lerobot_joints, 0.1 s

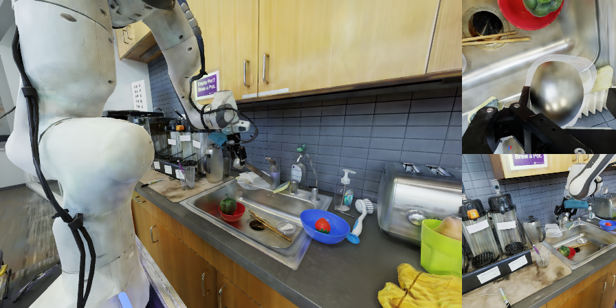R joints 25 5 -12 -136 1 162 31, 578 130 171, 35 7 -93, 30 94 18, 80. Camera -32 -372 367, 73 66 -19, 66 -75 -2
{"j1.pos": 24.9, "j2.pos": 4.6, "j3.pos": -12.1, "j4.pos": -136.0, "j5.pos": 1.2, "j6.pos": 161.7, "j7.pos": 30.6, "grip.pos": 93}

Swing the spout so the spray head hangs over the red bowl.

{"j1.pos": 25.0, "j2.pos": -1.6, "j3.pos": -12.4, "j4.pos": -136.4, "j5.pos": -0.9, "j6.pos": 155.2, "j7.pos": 32.2, "grip.pos": 92}
